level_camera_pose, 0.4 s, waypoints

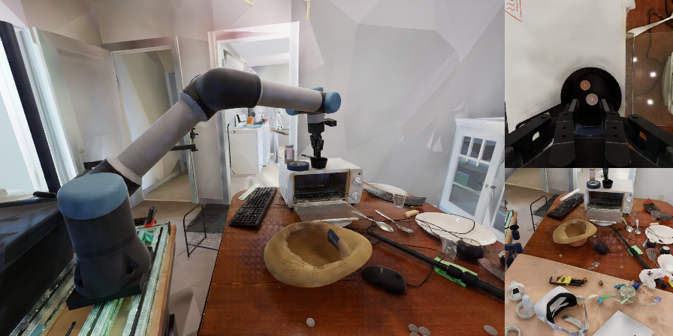R 307 220 978, 10 99 8, 4 8 -100, 27. Camera 492, -1 27 96, 100 5 0
R577555494510599508504508400027

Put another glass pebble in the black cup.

R596560469510599506489507401027
